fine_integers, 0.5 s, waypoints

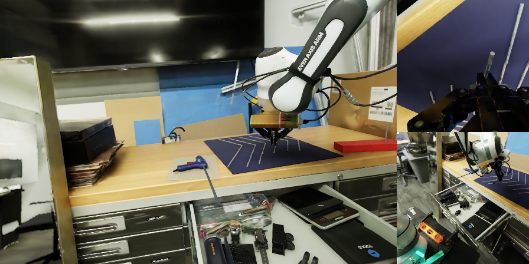R 650 -136 72, 30 -31 -90, 70 71 -1, 3. Camera 73 357 298, 92 -31 -23, -33 -94 -7
64990,-13566,7155,10265,25146,-2528,312

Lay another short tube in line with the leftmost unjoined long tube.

65310,-13684,3214,9984,24885,-2521,0
